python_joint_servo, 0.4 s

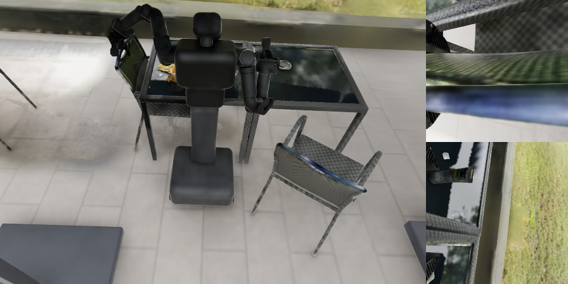R joints 24 -9 -48 -160 -26 63 38, 368 -338 231, 92 25 -29, 26 -97 0, 94. L joints -120 15 125 -85 -10 5 60, 429 601 111, 37 -9 -92, 1 100 -10, 56. Camera -1376 -23 1299, 64 -2 -76, 1 -100 4
right.servo_j([0.411, -0.154, -0.834, -2.798, -0.461, 1.102, 0.657])
right.gripper.move(0.094)
left.servo_j([-2.089, 0.261, 2.177, -1.483, -0.177, 0.081, 1.048])
left.gripper.move(0.056)

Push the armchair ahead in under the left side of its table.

left.servo_j([-2.206, 0.151, 2.263, -1.663, -0.229, 0.030, 0.963])
left.gripper.move(0.054)
